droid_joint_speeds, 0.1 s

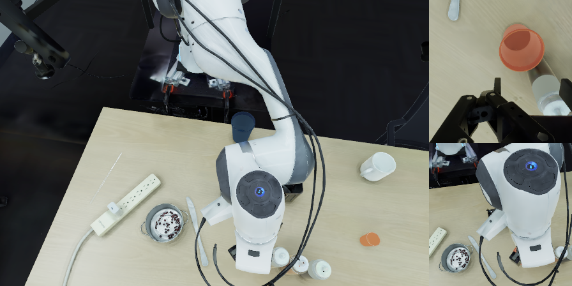R joints 14 45 6 -76 0 130 -24, 734 259 178, 11 11 -99, -65 76 1, 69. Camera 817 164 893, -46 -5 -89, -11 99 0

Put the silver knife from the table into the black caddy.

[-0.04, -0.01, -0.12, -0.08, 0.02, -0.08, 0.05, 0.63]
